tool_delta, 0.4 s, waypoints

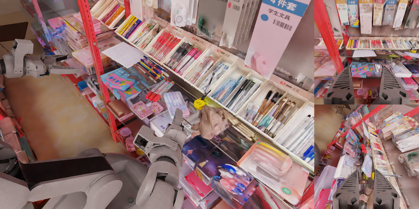R 55 558 493, 17 34 93, 41 -88 25, 60. L -370 514 771, 72 36 60, 64 0 -77, 119. Camera 840, -1 70 71, 100 1 0

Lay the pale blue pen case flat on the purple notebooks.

R489481497467520460491
